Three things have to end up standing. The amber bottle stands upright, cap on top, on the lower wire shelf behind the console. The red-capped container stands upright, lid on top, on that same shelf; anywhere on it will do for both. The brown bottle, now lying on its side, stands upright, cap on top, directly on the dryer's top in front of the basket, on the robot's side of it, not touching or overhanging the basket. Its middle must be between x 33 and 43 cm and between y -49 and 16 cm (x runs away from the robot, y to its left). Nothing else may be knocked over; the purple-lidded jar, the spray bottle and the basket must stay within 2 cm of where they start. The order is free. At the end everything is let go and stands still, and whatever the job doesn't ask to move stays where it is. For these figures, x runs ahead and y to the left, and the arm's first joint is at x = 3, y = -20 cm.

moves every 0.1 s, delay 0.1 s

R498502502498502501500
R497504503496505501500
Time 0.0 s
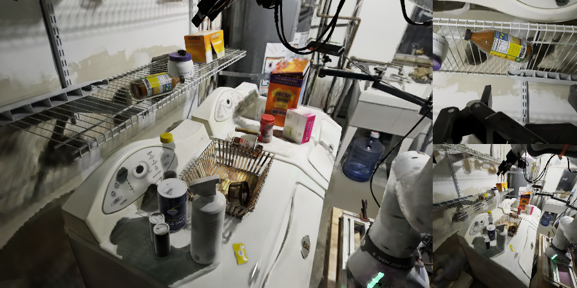C532 R492524426440574530462507408087e635519367

R494509506491510502500
R491512509488514503500
R489514512485518504500
R487514513483519504500
R485513514482520505500
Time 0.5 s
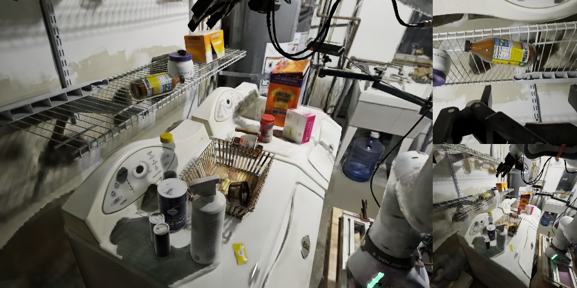C532 R490528429442576530451496413087e633519368

R484511513481521506500
R483511513481521506500
R483510512481521505500
R483510512481521505500
R483510512481521505500
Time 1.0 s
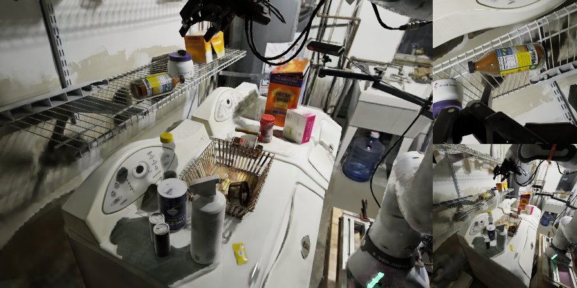C532 R486535433445579527431476431087e627519371

R483511512480521505500
R483511511480521505500
R483511511480521505500
R483510511481521505500
R483510512481521505500
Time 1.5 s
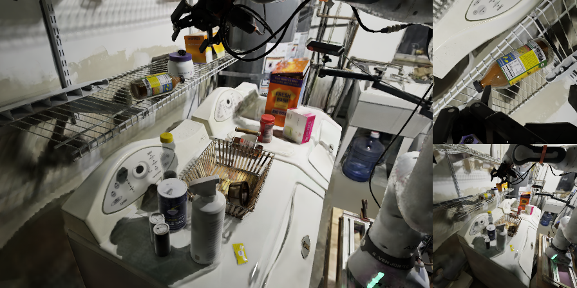C532 R481542438448582523418460458087e620520374

R484510512481521505500
R484511512480520505500
R484511512480520505500
R484511513480521505500
R484510513481521505500
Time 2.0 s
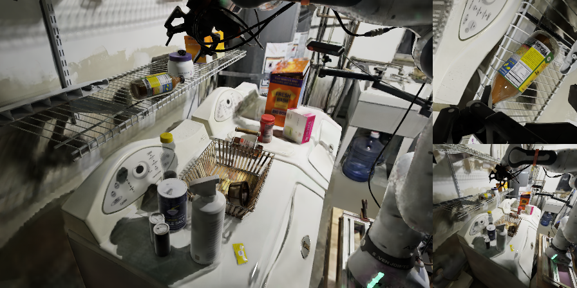C532 R476549442448584517414449494087e614522378

R484510513481521505500
R483510513481521505500
R483510513481521506500
R482510514481521506500
R482510514481521506500
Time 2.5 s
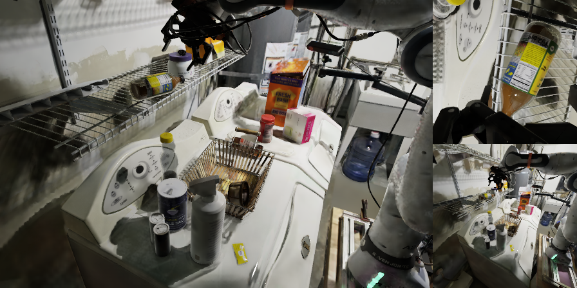C532 R472555446448585512419447524087e609524381

R482509515482521506500
R482507514484519506500
R483505513485517506500
R486502510488513505500
R488500509490511504500
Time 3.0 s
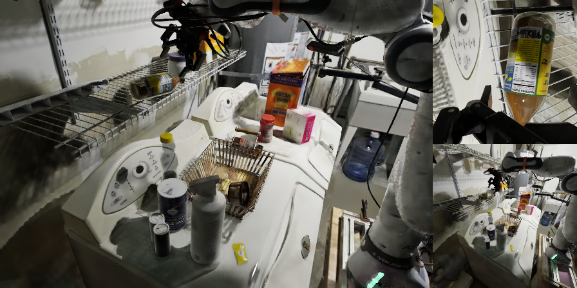C532 R468561450447585507429451551087e605526384

R490497506493507504500
R492495504496505503500
R493493503497503503500
R494493503498503503500
R494493503498502503500
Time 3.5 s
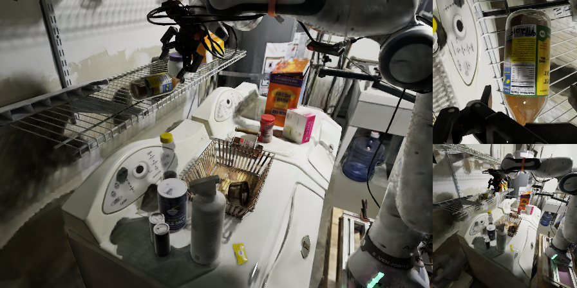C532 R466562451446584506433453558087e603527385

R495493503498502502500
R496495502
R497497502
R498499501
hold
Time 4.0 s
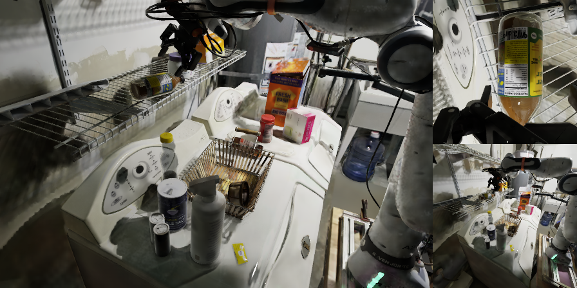C532 R465560451445583506435453560087e603527386

hold
hold
R502500498
R502500498
R502500499
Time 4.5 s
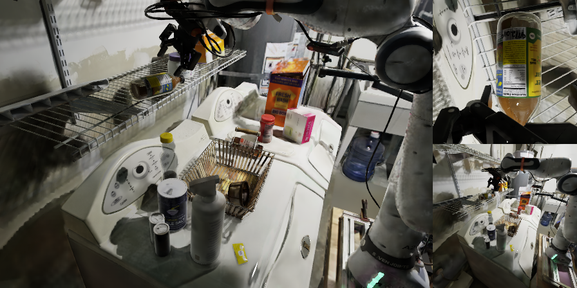C532 R465560452445583506435453560087e602527386

hold
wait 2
R497506499
R493513499500501500500
R487523500
R482531500
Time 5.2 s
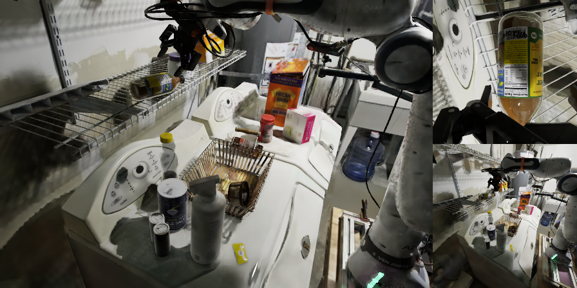C532 R465561452445584505435454560087e601528386

R483526500
R482526500
R483522500
R484519499
R488514499
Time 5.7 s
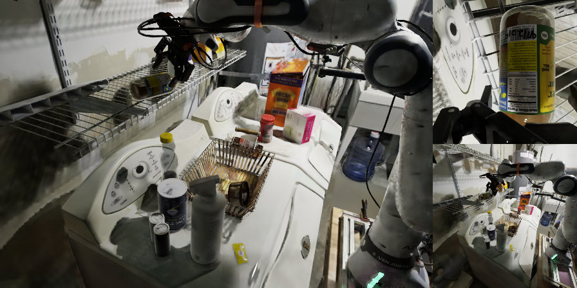C532 R460571452446584505435455561087e598530388

R489512498
R489510498
R489509498
R489510498
R490508499
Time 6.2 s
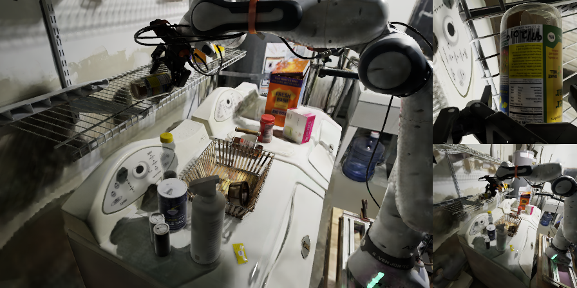C532 R457575453446584505435455561087e596531389

R490508499
R490508499
R490506498
R491505498
R492503498
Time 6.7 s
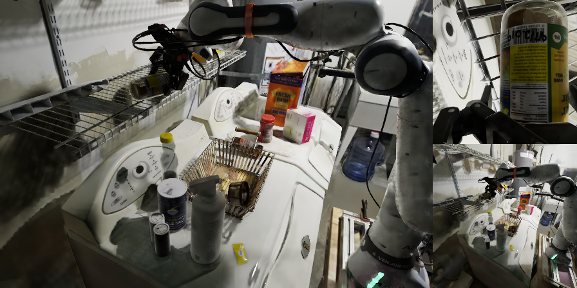C532 R456578453446584505435455561087e594532389

R493501498
R494500498
R494500498
R495501498
R497502499
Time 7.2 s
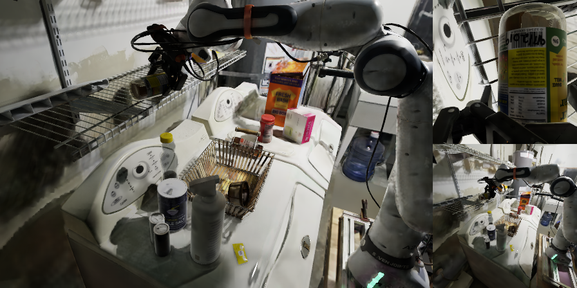C532 R454577452445584505435454561087e594532389

R499502500
hold
R502501501
R502500500
R502500500
R502500500
R502500500
R502500500
R502500500
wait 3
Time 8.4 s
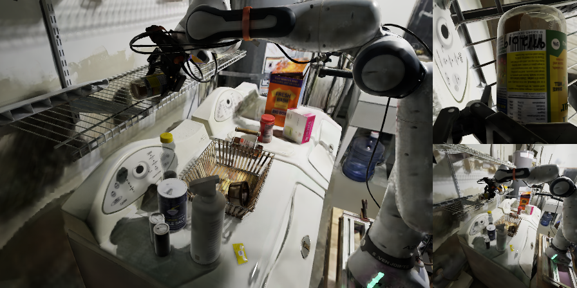C532 R454578452445583506436453561087e593532389

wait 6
R502500499500501500460
R502500498500501500460
R502500498500501500460
R502500499500501500460
R502500499500500500460
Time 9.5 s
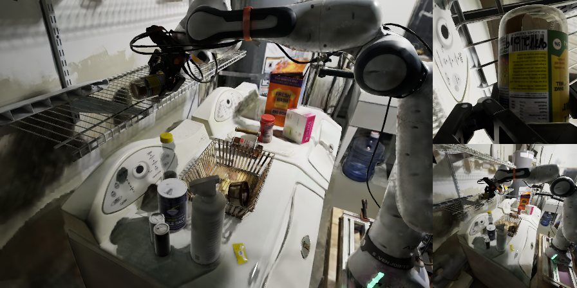C532 R454578452445583506436453561070e594532389

R502500499500500500460
hold
hold
R503491499
R504481499
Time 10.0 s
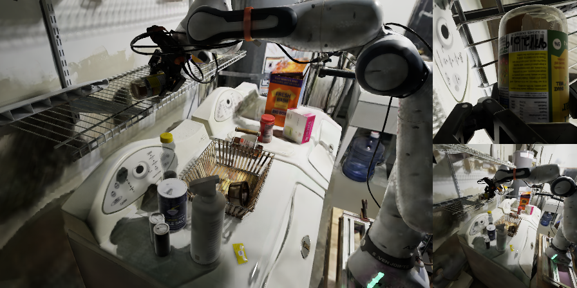C532 R454578452444583506436453561070e594532389

R501466494504498498490
R498450489509496497490
R491441485517493495490
R485438482522492494490
R482447483524491494490
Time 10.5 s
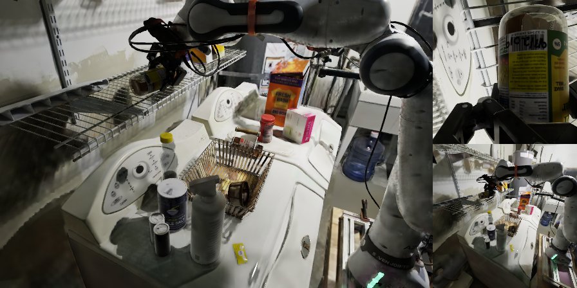C532 R455571448448585510431452554070e595531387

R481457487525490493490
R482466493526490493490
R481472497526490493490
R480475500527489493490
R479476500528488493490
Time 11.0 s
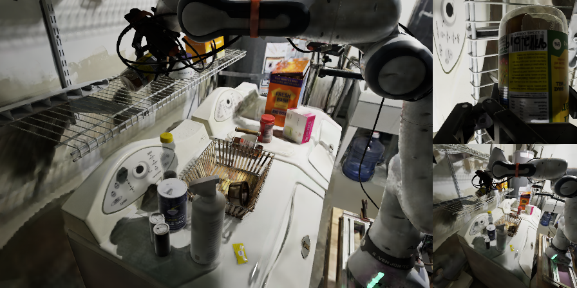C532 R452561439454584529420447529070e593531382

R478477501528488492490
R477477500528487492490
R477477500528487493490
R477477500529487493490
R477476500529487493490
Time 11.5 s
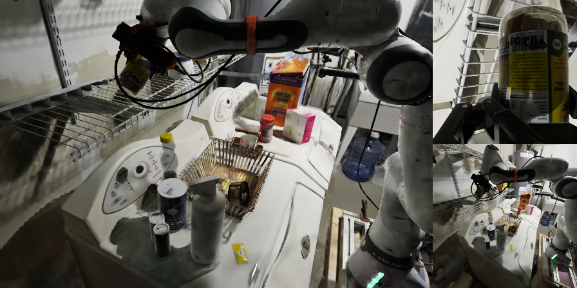C532 R448559435458578547413452502070e590532378

R476477499529487493490
R477478498529486493490
R477480498529486492490
R478481497529486492490
R479482496529486492490
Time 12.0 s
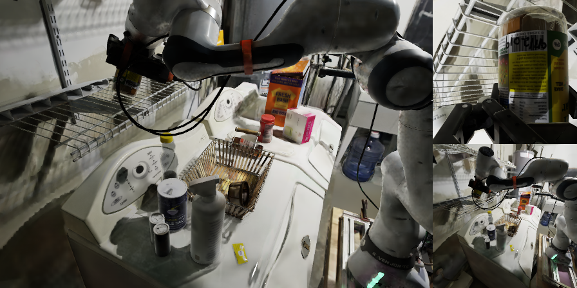C532 R443556431457565563410464476070e588532375

R478483495530486492490
R479485494530486492490
R479489493528487492490
R479492493527487492490
R481496494524489493490
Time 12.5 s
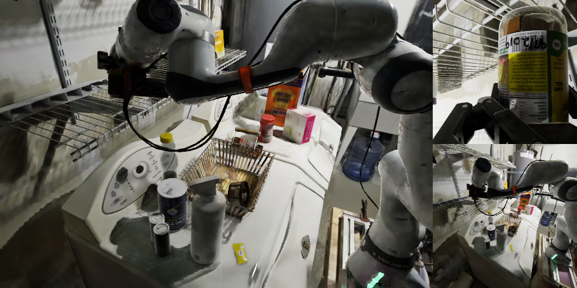C532 R438557427453548574412484454070e588533372

R482499496521491495490
R485496499515494497490
R487495502511496500490
R489492503508497502490
R490490504507498503490
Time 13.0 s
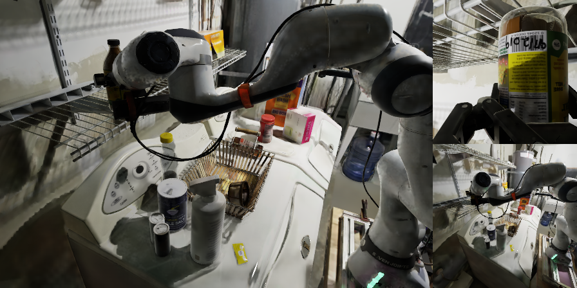C532 R436564424450540577416499446070e587533370

R490490504506498502490
R491493503505499502490
R491494503505499502490
R492497504505499502490
R492500504505499502490
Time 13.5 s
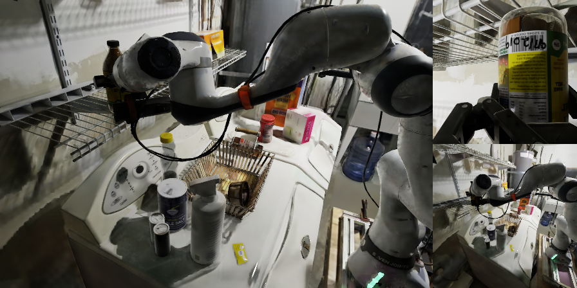C532 R435564424449538577417499445070e587533370

R492501504504499502490
R492501504504499501490
R493501504504499501490
R493501504504499501490
R493501504504500501490
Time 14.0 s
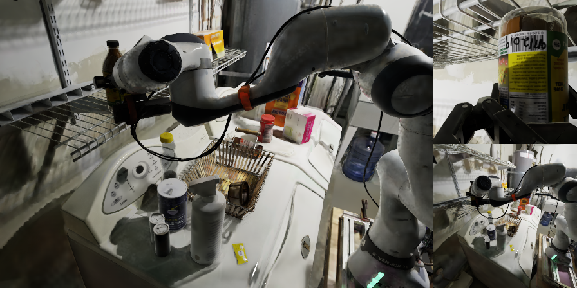C532 R435564424448537577417499444070e587533370

R493501504503500501490
R493501504
R494501504
R494501504
R495501503
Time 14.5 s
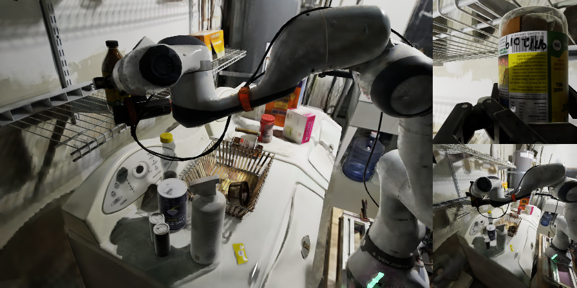C532 R434564424447535577417500444070e586534370

R495501503
R496501503
R497501502
R499501501
hold
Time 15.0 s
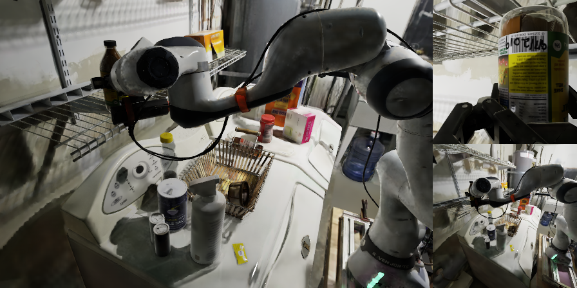C532 R433564425447534578417500444070e585534370

R502502500
R502502500
R502502500
R501501500499500499518
R500501500499500499518
R500501500499500499518
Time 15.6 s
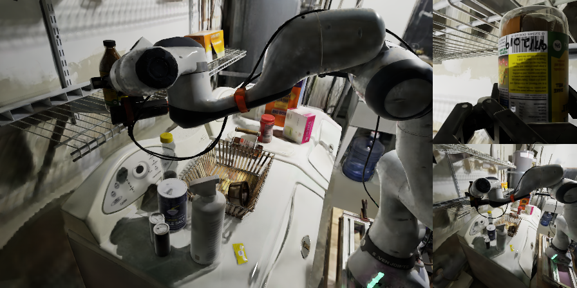C532 R432564425447534578417500444072e585535370

R500500500499500499513
R500497497
R500493496
R506491487
R512492479
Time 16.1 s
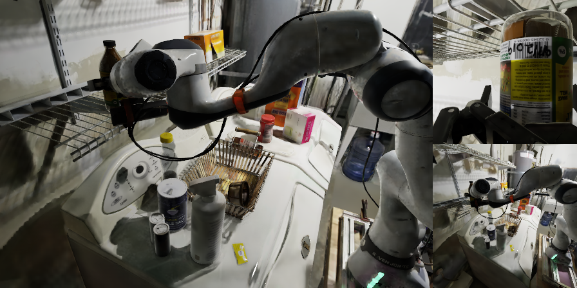C532 R432565426448534578417500444087e584535370

R527493467
R542493459
R564501467497500497500
R581508480495499496500
R591517501494498495500
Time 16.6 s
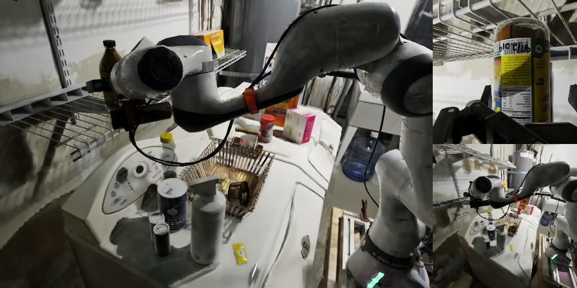C532 R438563416448536577417500444087e591531368

R595523517494497494500
R592528526493496494500
R588530531493495494500
R583531533493495494500
R580530533494494493500
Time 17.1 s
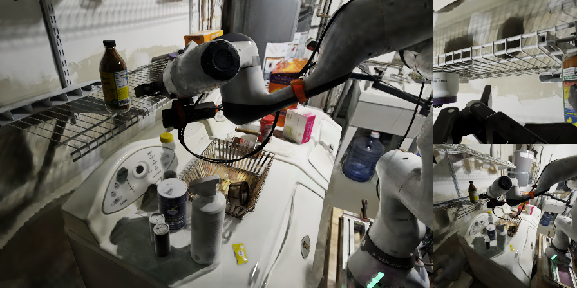C532 R467571428451547573417499444087e614522372

R577529533494494493500
R575529533494494493500
R574529533493494493500
R573529532492494494500
R572529531491494494500
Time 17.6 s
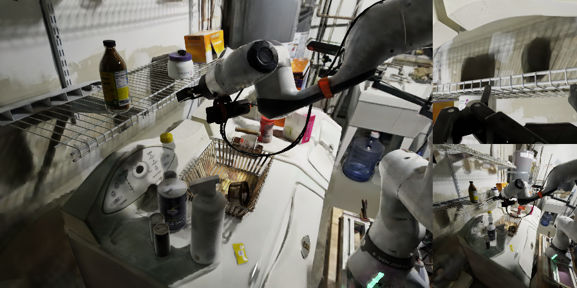C532 R488580445452555569418502442087e629520375

R571529530491494494500
R569528529491494494500
R567528528491494494500
R566528527491494495500
R565528526492494495500
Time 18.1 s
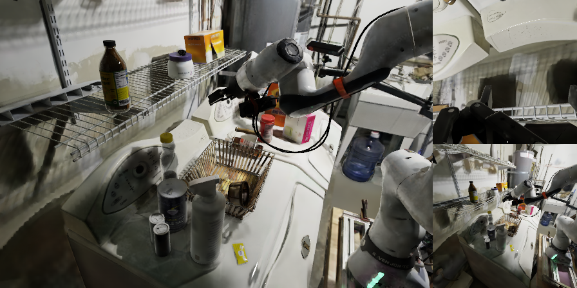C532 R511590464455565562420503440087e640520378

R564528526492494495500
R563528525491494496500
R561528524491493496500
R558528522490493496500
R554529520490493497500
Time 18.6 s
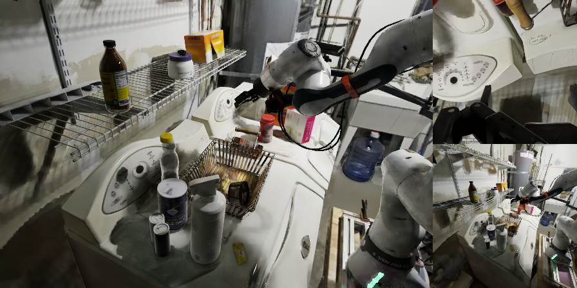C532 R535599483461573556421504439087e647522382

R552529519490492497500
R551529519490492497500
R550529520489492497500
R547527521489493497500
R544525521489493498500
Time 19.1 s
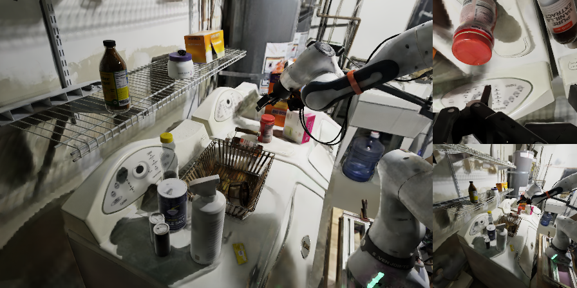C532 R559610500465580549423505436087e655525388

R537523518490493499500
R530521515490493500500
R519518508491493501500
R510516503492493502500
R499511495494493503500
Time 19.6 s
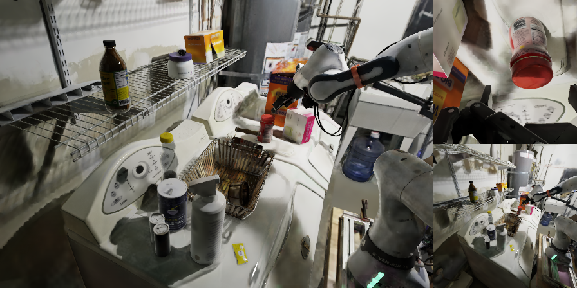C532 R577616512470585542424505435087e660528394

R491509490495493503500
R487507486495494504500
R486506486495494504500
R486505486495494504500
R487505486495494504500
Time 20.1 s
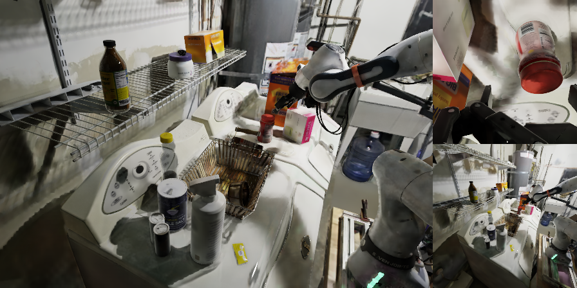C532 R579618514470586541425505434087e662530396

R488504488496495504500
R491502492497497505500
R495501495498498504500
R498501497499499503500
R500500499
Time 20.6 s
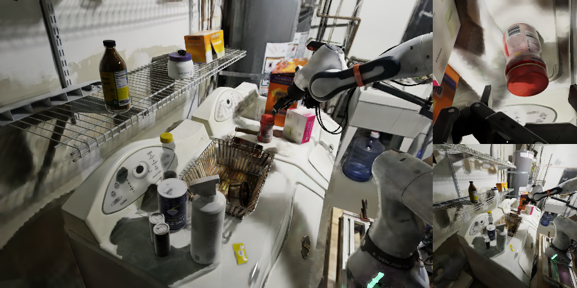C532 R576619511466587536428500431087e665532398

hold
hold
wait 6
R498507502
R495513504
R491522507
